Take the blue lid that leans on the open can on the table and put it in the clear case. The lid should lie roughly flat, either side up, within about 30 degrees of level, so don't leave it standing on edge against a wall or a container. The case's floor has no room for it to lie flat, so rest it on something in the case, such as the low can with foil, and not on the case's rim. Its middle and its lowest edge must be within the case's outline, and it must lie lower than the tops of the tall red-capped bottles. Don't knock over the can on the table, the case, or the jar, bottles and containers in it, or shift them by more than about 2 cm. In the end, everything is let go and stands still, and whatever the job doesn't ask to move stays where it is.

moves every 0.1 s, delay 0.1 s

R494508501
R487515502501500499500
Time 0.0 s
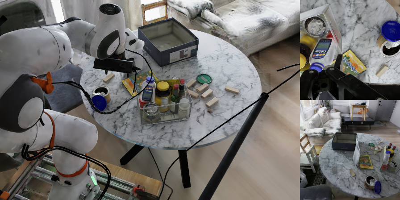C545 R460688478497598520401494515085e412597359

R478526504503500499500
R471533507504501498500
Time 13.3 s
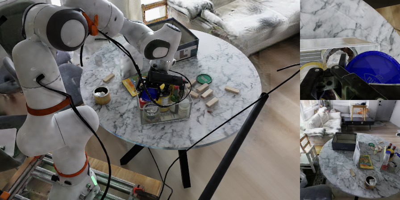C545 R490720474471594481406468487076e429595423

R497496504e501500500
R499498501e501500499
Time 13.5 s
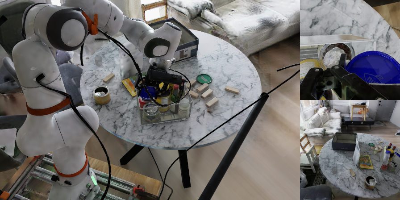C545 R489719475469593481407467487076e428595423

hold
hold
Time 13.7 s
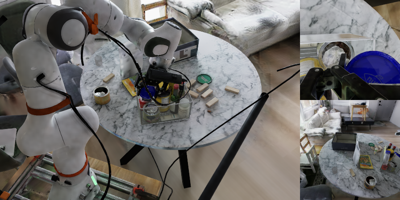C545 R489718475469593481407466487076e428596424

hold
hold
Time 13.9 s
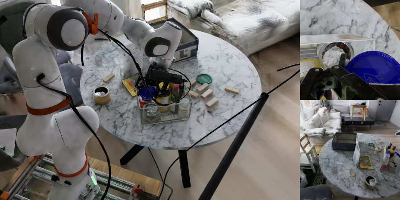C545 R489718475469593481407466487076e429596424

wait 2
R500505503
R501510505501501500490
R502515508
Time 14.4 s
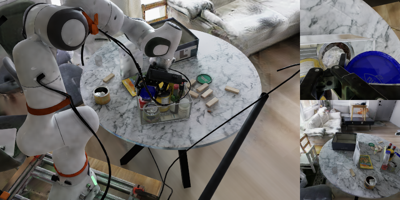C545 R489719475468593481407465487076e429596424

R505518509500502499490
R508523507
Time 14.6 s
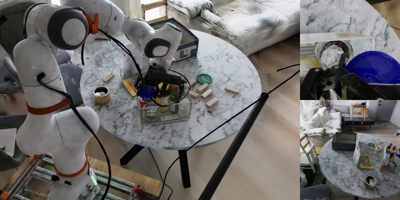C545 R488720476467593482407464488076e428596426

R509527506
R511530503499500497490
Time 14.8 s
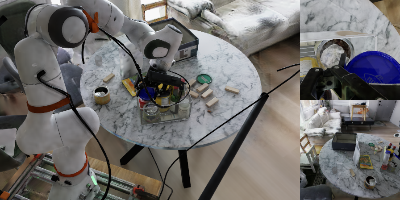C545 R488723477466592482408464489076e428598429

R513530502500499496490
R514529501500499496490
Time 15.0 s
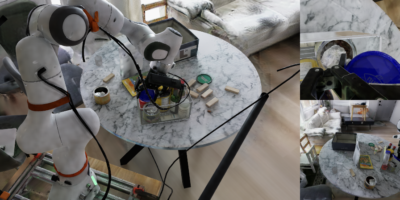C545 R488726477466592481408463489076e427600433

R514528501501500497490
R514527501501500497490
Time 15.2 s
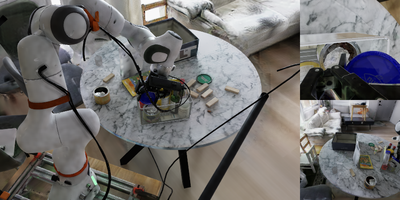C545 R489730477466592481408464489076e427602436

R513525501501500497490
R512519501501500497490
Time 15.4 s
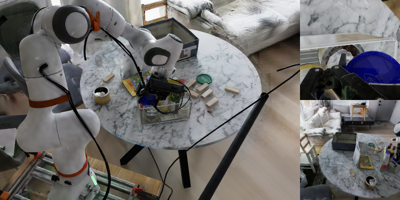C545 R490733477466592481408463489076e427603438

R511516502501500497490
R510515501501500497490
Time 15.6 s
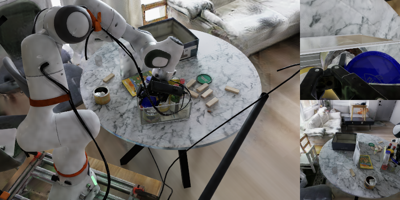C545 R491735477466592481408463489076e428605441

R508516500501500497490
R508516500501500496490
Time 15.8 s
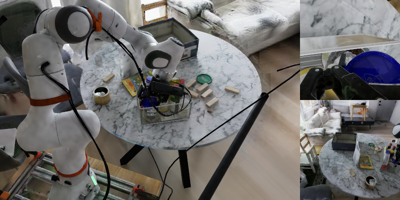C545 R491736477466592481408463489076e428606442

R507516500501500497490
R506513501501500497490
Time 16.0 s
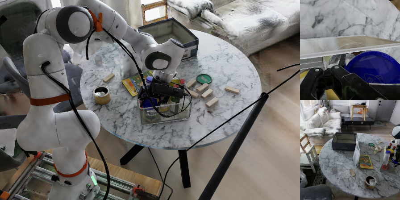C545 R491738476466592481408463489076e428607443

R506512501501500497490e503503503
R506512501501500497490e503503503
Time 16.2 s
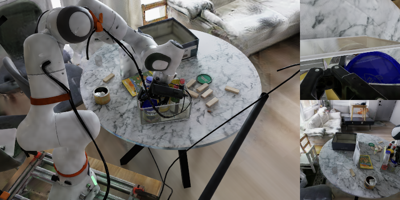C545 R491740476466592480408464489076e428608444

R506509501501500497490
R506507501501500497490
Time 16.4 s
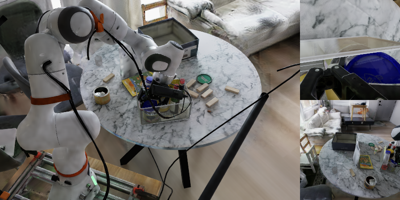C545 R491741476466592480408464489076e429608444

R506505501501500497490
R506505501501500497490
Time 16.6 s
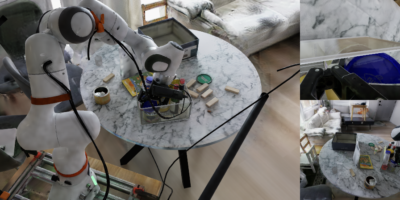C545 R491741476466592480408464489076e429608444

R506504501501500497490
R506504501501500497490
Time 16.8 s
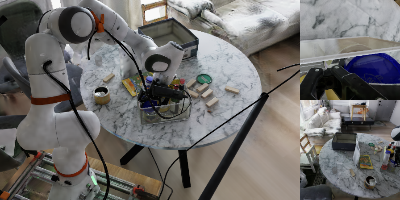C545 R492741476466592480407464489076e429608444

R505504501
R503503500
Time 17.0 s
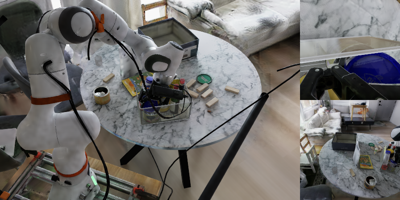C545 R492742477468593481407465488076e429608445

R501502499
hold
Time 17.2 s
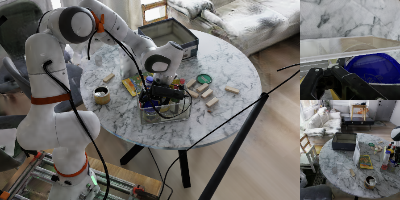C545 R493742477469593481407466488076e429608445

hold
hold
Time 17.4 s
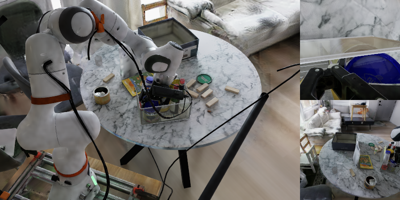C545 R493742477469593481407466488076e429608445

hold
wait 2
R499500500501500500514
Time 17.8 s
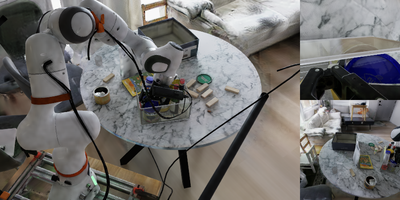C545 R493743477469593481407466488076e429608445

R499500500501500500509
R499500500501500500509
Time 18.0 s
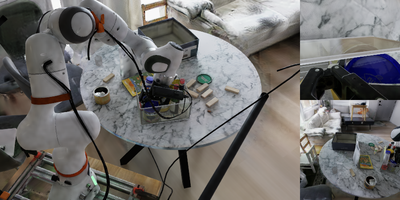C545 R493743477469593481407466488076e429608445

hold
hold
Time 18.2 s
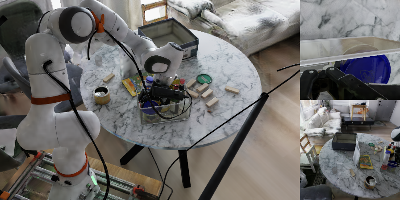C545 R493743477469593481407466488085e429608445

hold
hold
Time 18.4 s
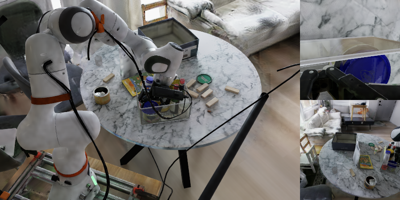C545 R493743477469593481407466488085e429608445

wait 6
R500493501
R500487501
R500473500
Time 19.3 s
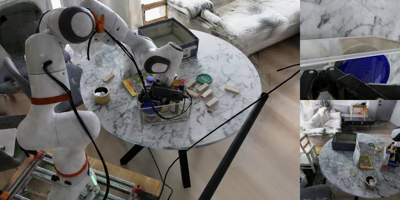C545 R493742477469593482407466488085e429608444

R500461498
R498446497
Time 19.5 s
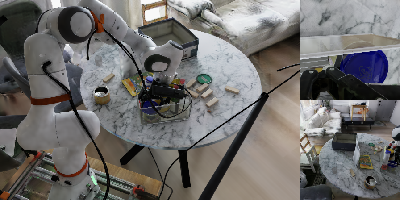C545 R494740477470594483406467487085e428607443

R495435496498502502500
R494428496498502502500
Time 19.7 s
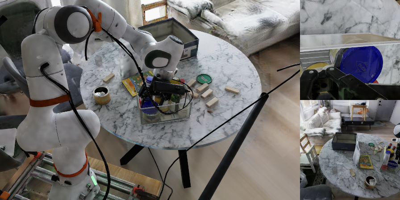C545 R494733477471594483406468486085e428603438

R495425497498503502500
R496431498498503502500
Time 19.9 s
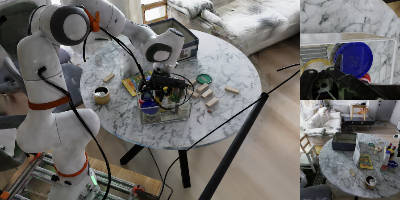C545 R494724477470594483406468485085e428599431

R496438499498503502500e520480442
R497456498497503501500e517488459
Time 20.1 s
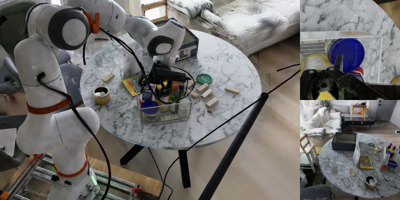C545 R494717477470594483407467486085e429596425

R499472497497502500500
R500483496496502500500
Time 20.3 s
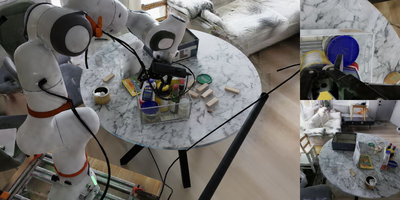C545 R493710478469594484407466485085e433594417

R501489495495502500500
R502493494495502499500
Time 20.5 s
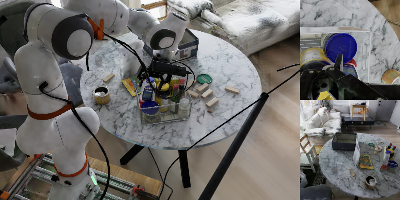C545 R492708478468594486407466485085e434593414

R503493495494502499500
R504493496495501499500
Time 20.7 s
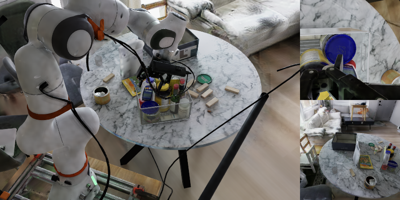C545 R492708477468593484407466486085e434593414

R504494498497501499500
R504497499
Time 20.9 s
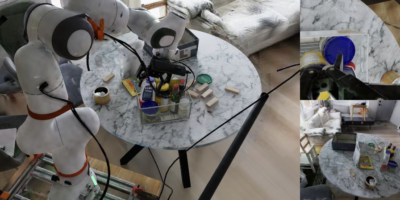C545 R492707477468593483407466487085e434593414

R503499499
hold
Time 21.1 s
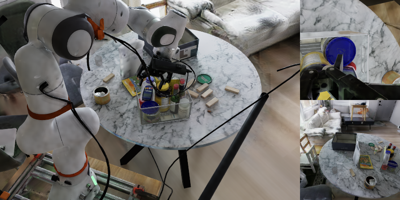C545 R493706477468593482407466488085e434593414

hold
hold
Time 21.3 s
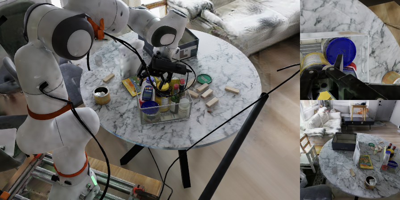C545 R493706476468593482407466488085e434593414

hold
hold
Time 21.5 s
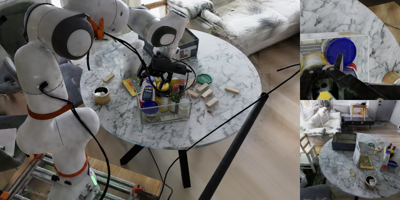C545 R493706476469593481407466489085e434593414

hold
hold
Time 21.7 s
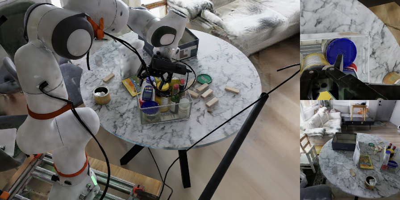C545 R493706476469593481407466489085e434593415

hold
hold
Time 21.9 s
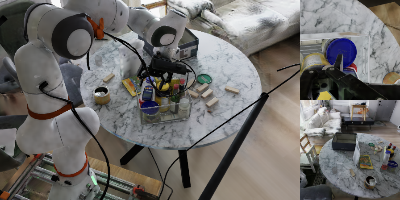C545 R493706476469593481407466489085e434593415

hold
hold
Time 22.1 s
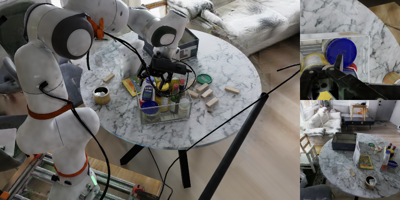C545 R493706476469593481406466489085e434593415

hold
hold
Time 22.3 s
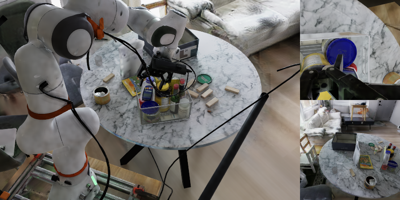C545 R493706476469593481406466489085e434593415

hold
hold
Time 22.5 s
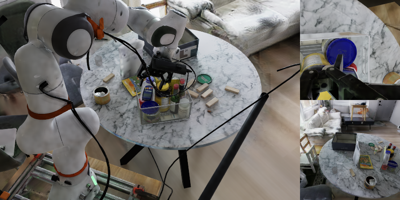C545 R493706476469593481406466489085e434593415

hold
hold
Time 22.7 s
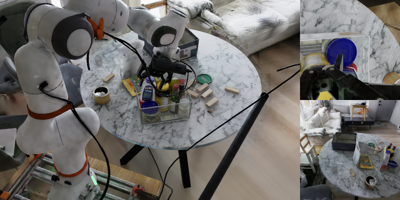C545 R493706476469593481406466489085e434593415

done
